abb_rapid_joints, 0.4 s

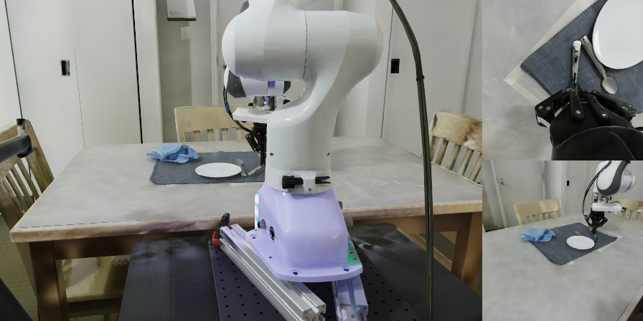R joints -9 32 3 -123 -4 157 34, 565 -60 28, 2 -1 -100, 62 78 1, 8. Camera -677 201 401, 95 -14 -28, -15 -99 0
MoveAbsJ [-9.3,32.0,2.9,-123.1,-4.0,156.8,34.0], vmax, fine, tool0;
g_MoveTo 8.4;

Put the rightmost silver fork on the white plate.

MoveAbsJ [-9.8,26.3,3.5,-124.8,-3.3,152.0,33.4], vmax, fine, tool0;
g_MoveTo 0.0;
